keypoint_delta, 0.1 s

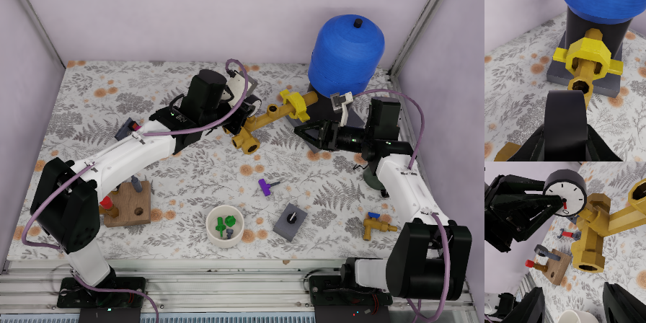R 169 705 484, -89 27 36, 43 77 48, 38. L 42 704 554, 63 49 60, 71 -5 -70, 22. Camera 956, 3 87 49, 100 -4 0

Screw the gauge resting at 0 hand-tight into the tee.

R500500500498496497502503502 L487509514514507457556504434
